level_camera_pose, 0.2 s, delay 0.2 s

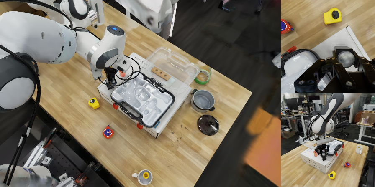R -164 841 495, -21 97 -11, -34 3 94, 36. Camera 1001, 1 89 45, 100 -1 0
R459710374479597489466503594036

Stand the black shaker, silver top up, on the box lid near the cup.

R461712377480598492464500593001
